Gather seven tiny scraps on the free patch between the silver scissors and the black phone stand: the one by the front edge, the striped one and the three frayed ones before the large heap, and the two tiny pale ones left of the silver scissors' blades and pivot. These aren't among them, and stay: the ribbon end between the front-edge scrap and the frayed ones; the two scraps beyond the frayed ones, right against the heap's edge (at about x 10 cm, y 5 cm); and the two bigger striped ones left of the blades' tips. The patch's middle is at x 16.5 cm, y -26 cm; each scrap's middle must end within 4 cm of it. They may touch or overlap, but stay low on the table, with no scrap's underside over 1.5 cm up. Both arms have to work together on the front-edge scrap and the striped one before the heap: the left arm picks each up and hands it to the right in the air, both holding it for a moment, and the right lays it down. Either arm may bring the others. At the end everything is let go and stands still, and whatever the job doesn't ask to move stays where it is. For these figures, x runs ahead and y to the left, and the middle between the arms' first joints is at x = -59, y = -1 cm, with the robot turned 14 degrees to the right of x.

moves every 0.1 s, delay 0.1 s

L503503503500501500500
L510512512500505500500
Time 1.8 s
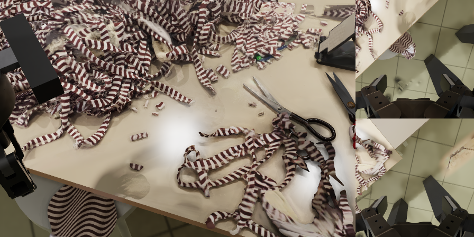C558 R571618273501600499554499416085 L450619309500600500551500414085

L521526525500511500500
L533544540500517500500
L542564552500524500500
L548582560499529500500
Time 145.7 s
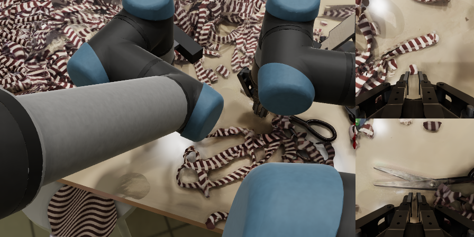C558 R541689372500600500578500437006 L487690374500600500566500425013

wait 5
R500494500 L500494500
R500488500 L500488500
R504476504 L505475497
R508465509 L510462494
R508469509 L510466494
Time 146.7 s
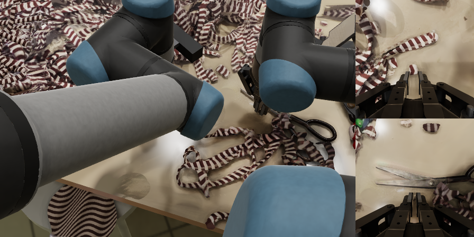C558 R541686373500600500578500437006 L487688374500600499566500425013

R507477507 L509473496
R505486504 L507482497
R504493502 L505489499
R503497501 L504492500
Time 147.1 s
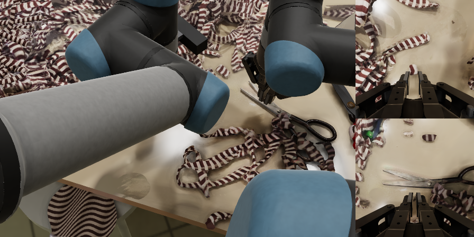C558 R542680375500600500578500437006 L489682373500600499566500425013

R502499500 L504494500
L503495501
L502497501
hold
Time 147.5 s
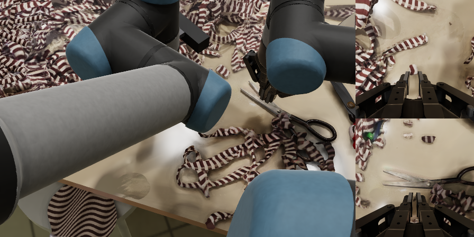C558 R543680375500600500578500437006 L490680373500600500566500425013

hold
hold
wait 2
R500501501500501500494
R502501502500505500494
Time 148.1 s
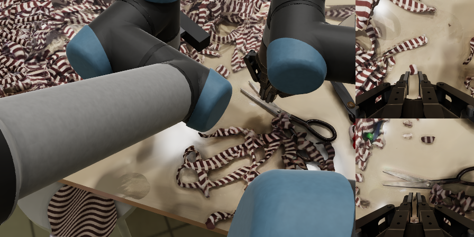C558 R543680375500600500578500437006 L490680373500600500566500425013

R503501505500510500494
R506501509500517500494
R509502512500523500494
R511503515499530500494
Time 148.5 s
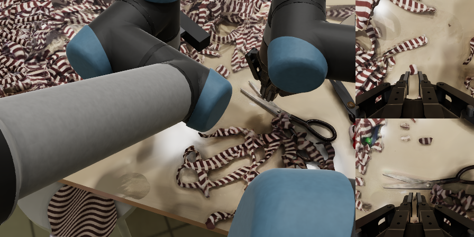C558 R543679376500600500573500432006 L490680373500600500566500425013

R513504518499535500494
R515504520499540500494
R517505521499544500494
R518505522500546500494
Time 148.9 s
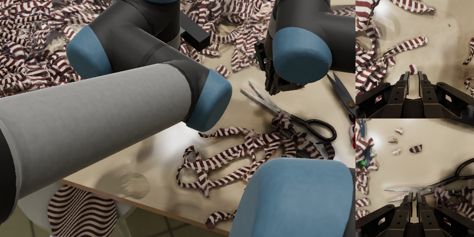C558 R546679380500600500552500415006 L490680373500600500566500425013

R519506522500548500494
R519506522500548500494
R519506521499547500494
R518506520499546500494
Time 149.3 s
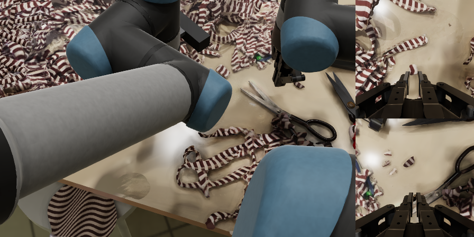C558 R550680385500600501515501401006 L490680373500600500566500425013

R517506519499543500494
R515506517499539500494
R514506514500533500494
R511506511500527500494
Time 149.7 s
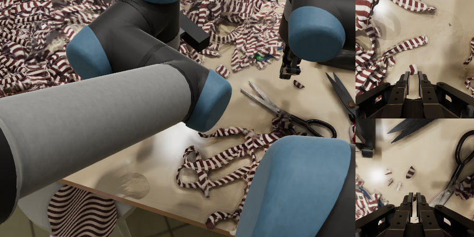C558 R554680390500600500479500402006 L490680373500600500566500425013

R508505508500520500494
R506504505499513500494
R503504503499508500494
R502504501499504500494
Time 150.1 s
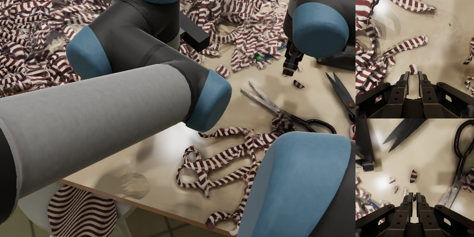C558 R556681392500600501462501408006 L490680373500600500566500425013

R501504500
R501504500
R501503500
R501502500
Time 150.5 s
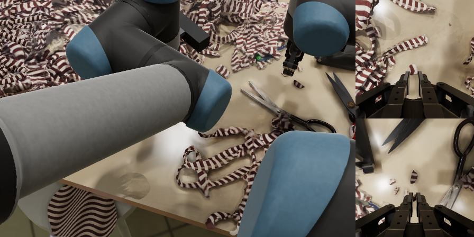C558 R556681393500600500459500409006 L490680373500600500566500425013

hold
hold
hold
R499502500 L501498499502502497490
R499505500 L501495498505505494490
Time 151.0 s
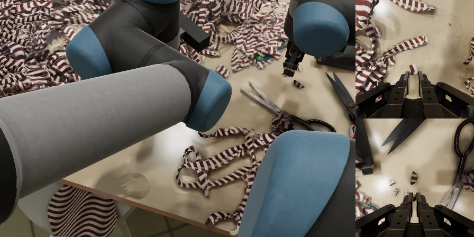C558 R557682393500600500459500409006 L490680373500600500566500425013

R499507500 L502493498507507491490
R499509500 L502491498508509489490
R499510499 L502489498509510488490
R499511499 L502488497509510487490
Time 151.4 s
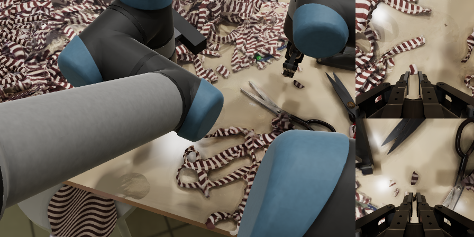C558 R557683393500600500459500409006 L490680372506600504562500422013

R499511499 L503488497509510487490
R499511499 L503488497509510486490
R499510499 L503487497509511486490
R499510499 L503487497509511486490
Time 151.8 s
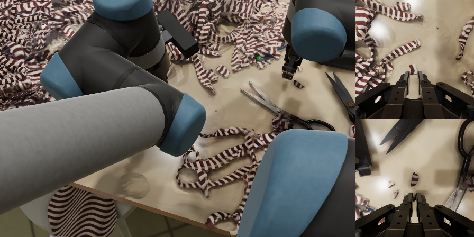C558 R557685393500600500459500409005 L491678372517598511556500417013

R499509499 L502487497508511486490
R499509499 L502487497508511486490
R499508499 L502487497507511486490
R499506499 L503487497507510485490
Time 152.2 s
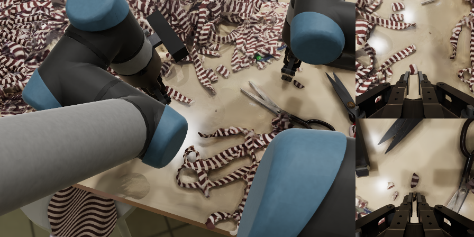C558 R557687393500600500459500409005 L491675371529595515548500412013

R499505498500500501514 L503487497507510485490
R499503498500500501509 L503487497507510485490
R499503498500500501509 L502487497506511485490
R499502499500500500509 L502487497506511485490
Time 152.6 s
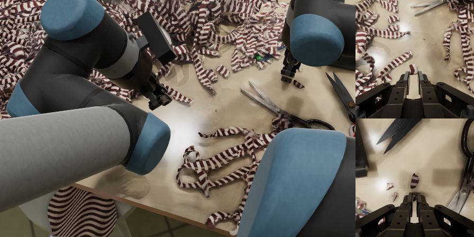C558 R557688393500600500459500409009 L492673370541589517540500408013

L502488497505511485490
L502489496505511485490
R500494500 L502489496504510485490
R500489500 L502490496504510485490
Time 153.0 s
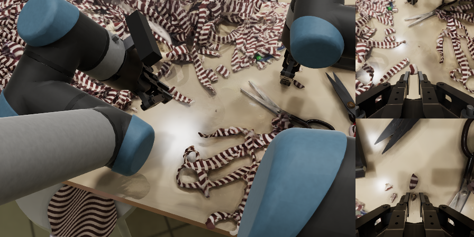C558 R557689393500600500459500409015 L492670369553583517532500405013

R499487500 L501492497503508488490
R499483501500500500513 L501494498503506491490
R500481501500500500513 L501496498502504494490
R500479502501499500513 L501497499501503495490
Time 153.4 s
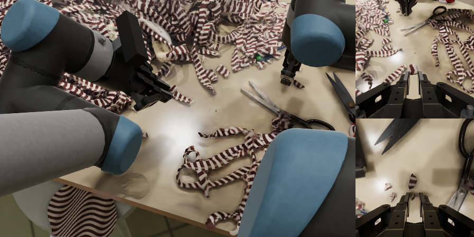C558 R557687392500600499459499409015 L493668369563576516525500403013

R500479502501499500513 L501498499501502496490
R500480502 L500498499501502497490
R500480502 L500499499500502497490
R500481502 L500499499
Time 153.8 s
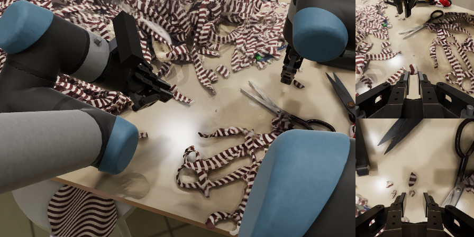C558 R557684392500600499460499408027 L493667368566574515523500403013

R500482503
R500483503 L500499500500501499490
R500484503
R500485502
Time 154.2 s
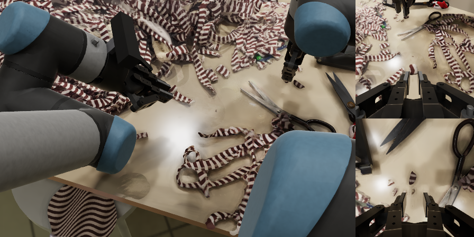C558 R557681392500600499460499408027 L493667368567573514521499402013

R500486502 L501499501
R500487502 L501499501501501499490
R500487502 L501499500
R500488502
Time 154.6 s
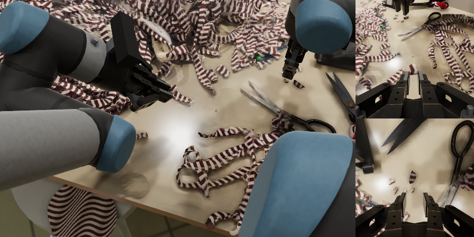C558 R557680392500600499460499408027 L493667368568572514521500402013

R500488503
R500488503 L500499500
R500488503
R500488502
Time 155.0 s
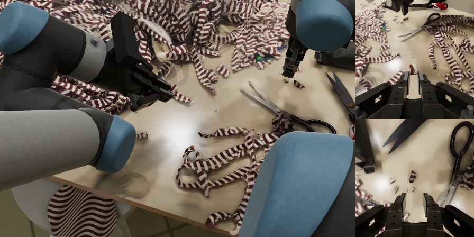C558 R557679392500600499460499408027 L493667368568572514520500402013

R500489502 L500499500500500499490
R500489502
R500489502
R500488502
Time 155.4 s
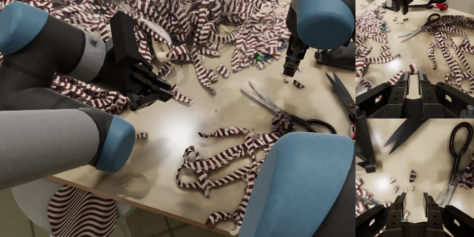C558 R557678392500600499460499408027 L493666368569571514520500402013

R500488502 L500500499500501499490
R500489502
R500491502
R500492502
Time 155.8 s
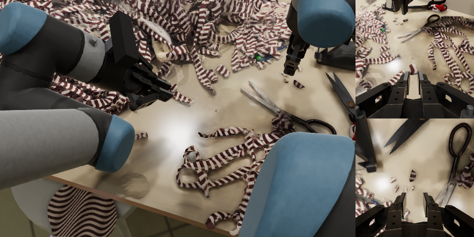C558 R557677392500600499460499408027 L493666368569571514520500402013

R500492503
R500493502
R500495502
R500497501
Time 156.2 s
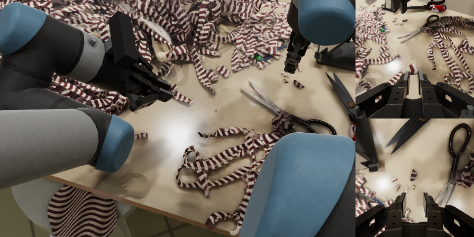C558 R557675392500600500460500408027 L493666368570571514519500402013

hold
hold
hold
hold
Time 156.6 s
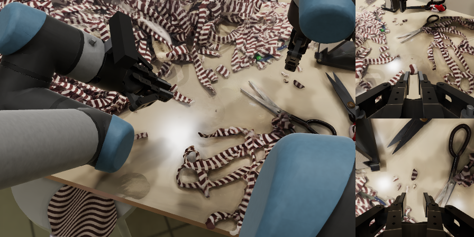C558 R557674393500600500460500408027 L493666368569571514519500402013

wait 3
R491501497499498502500
R469499491499491509500
R437495480499481518500
R403487468499471528500
R376478456501463537500
R397480462502469531500
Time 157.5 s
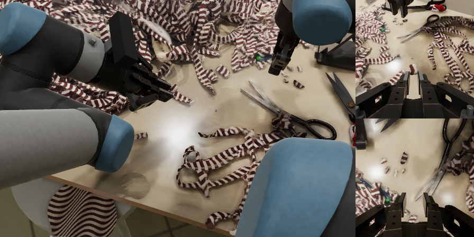C558 R544673389487599498473495404027 L493666368569571514519500402013

R390473456504468534500
R392468454506470534500
R396465454507472534500
R414469461507477529500
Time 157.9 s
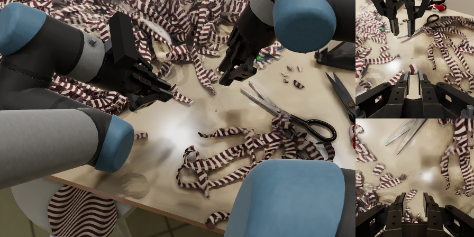C558 R518667378461592493502493400027 L493666368569571514519500402013

R441477472505485520500
R465486483503491512500
R482492490501496506500
R491497495500498503500
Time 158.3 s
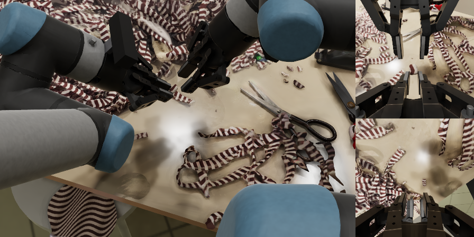C558 R501661370445583489518499402027 L493666368569571514519500402013

R496499497
R498500498
R499500498
hold
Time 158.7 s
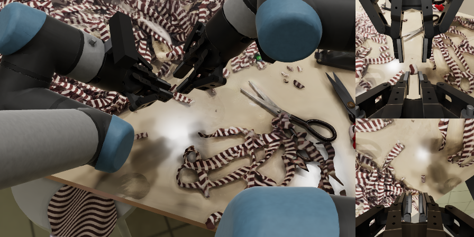C558 R500660369444582489519500402027 L493666368569571514519500402013

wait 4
R500501500
R499502500
R498503500
R498503500
R498504500
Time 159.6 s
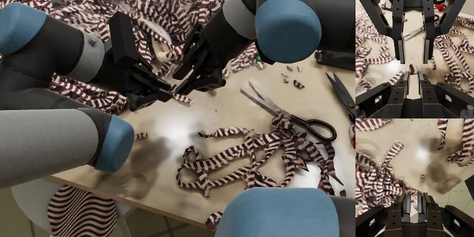C558 R499661369443582488519499402027 L493666368569571514519500402013

R498504500
R498505500
R497505500
R497505500
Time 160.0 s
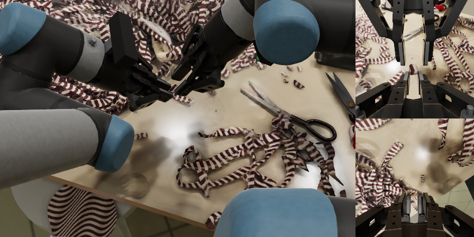C558 R499661369444582489519500402027 L493666368569571514519500402013

R497505500
R498505500
R498505500
R498506500
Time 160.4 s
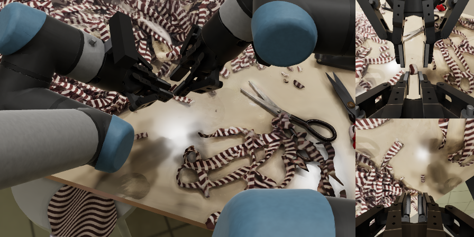C558 R498661369444582489519500402027 L493666368569571514519500402013

R498506500
R499505500
R499505500
R499504501
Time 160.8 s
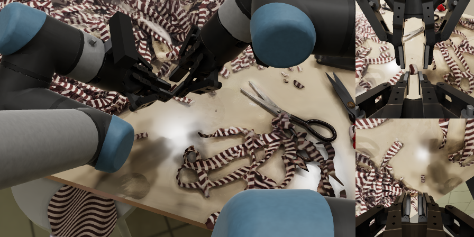C558 R498662368444582489519500402027 L493666368569571514519500402013

R499504501500500500479
R500503501500500500479
R500502501500500500479
hold
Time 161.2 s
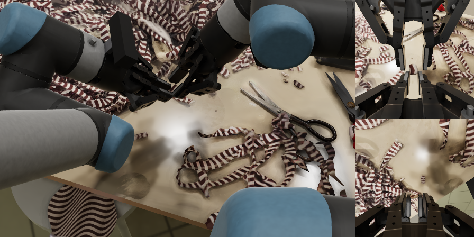C558 R498663369444582489519500402022 L493666368569571514519500402013

R500500500500500500490
R500499500500500500493
R500499500500500500493
R500499500500500500493
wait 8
L500500500500500500515
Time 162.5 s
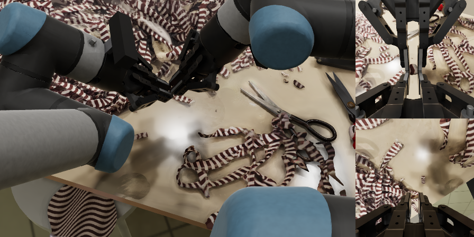C558 R498663369444582489519500402013 L493666368569571513519500402013

L500500500500500500515
L500500500500500500515
L500500500500500500515
L500500500500500500507
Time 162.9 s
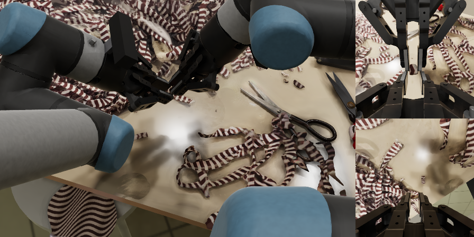C558 R498663369444582489519500402013 L493666368569571513519500402024

hold
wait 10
R507502504500502499490
R527508515500509498490
R556516530499519495490
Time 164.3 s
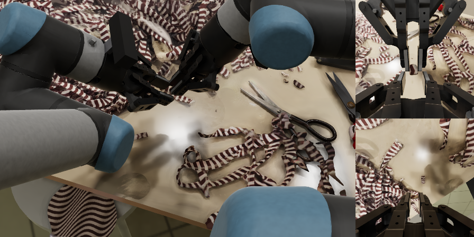C558 R498663369444582489519499402013 L493666368569571513519500402028

R590526546499531493490
R622535556498542492490
R604530546499535493490
R620533545498540493490
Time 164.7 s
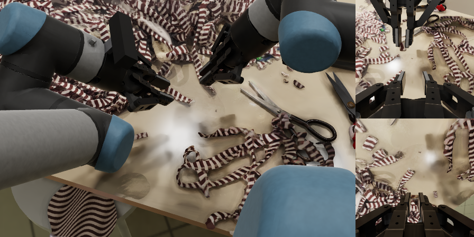C558 R515668379447585500497499400013 L493666368569571513519500402028

R630534541499542494490
R605528531499534496490
R611528528499536496490
R603525522500533497490
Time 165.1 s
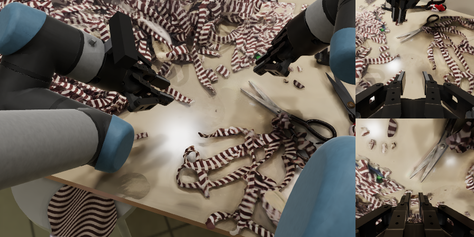C558 R543674390454587516466499406013 L493666368569571514519500402028

R588521516500528498490
R564516510500520498490
R540512506500513499490
R522508503500507499490
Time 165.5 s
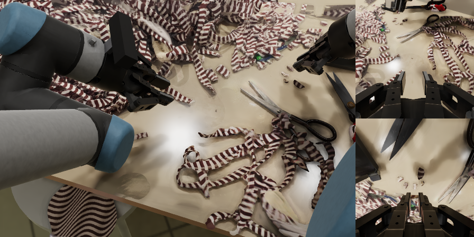C558 R563679395460588526445500416013 L493666368569571514519500402028

R512506501499503500490
R507505500
R504504500
R503504499
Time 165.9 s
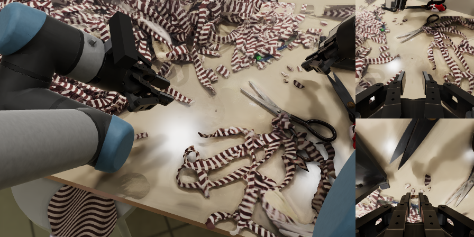C558 R567680395462588528442500419013 L493666368569571514519500402028

R502503499
R501502499
hold
hold
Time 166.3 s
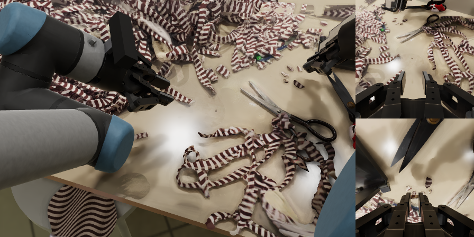C558 R568681395462588527442499419013 L493666368569571514519500402028

hold
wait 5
R499500500 L497497496500499502540
R499501500 L494494493499498503540
R499502500 L491490489499498505540
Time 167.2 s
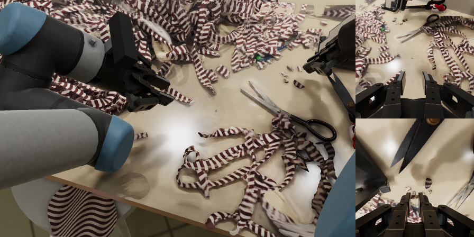C558 R568681395462588527442499419013 L493666368569571514519500402028

R499503500 L489488486499497505540
R499504500 L488487485499497506540
R499505500 L488487484499497506527
R499506500 L487487484499497506517
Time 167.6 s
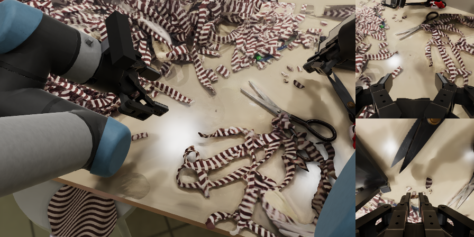C558 R568681395462588527442500419013 L491664365566574514521500402068

R498507499 L487486483499497506517
R498508499 L487486483499497506505
R498508499 L488487484499498506500
R498508499 L488487484498498506500
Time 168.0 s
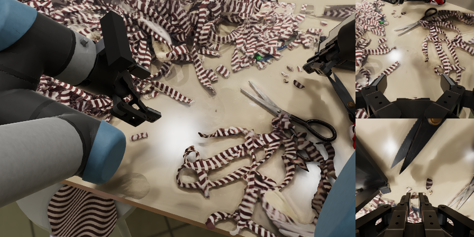C558 R568681395462588527442500419013 L488661361562577515524500403085

R499508499 L488487483498498506500
R499508499 L487487483498497506500
R499508499 L487486483498497506500
R499507499 L487487484499497506500
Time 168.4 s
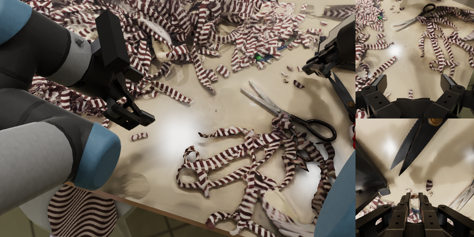C558 R568682395462588527442500419013 L485658357557581515526500403085

R499507499 L487487483499497506500
R499507499 L487487483499497506500
R499507499 L487487483498497506500
R499507499 L487486483498497506500
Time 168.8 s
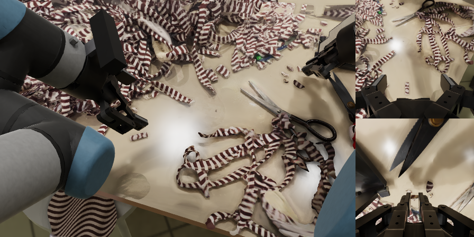C558 R568683395462588527442500419013 L482654353553584515528500404085

R499507499 L488487484498497506500
R499507499 L488487483498497506500
R499507499 L488487483498497506500
R499507499 L487487483498497506500
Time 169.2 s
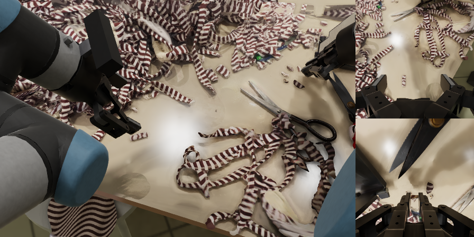C558 R568684395462588527442500419013 L479651350548586515530500405085

R499506499 L487486483498498506500
R499506499 L487487484499498506500
R499506499 L487487483499498506500
R499506499 L487487483498497506500
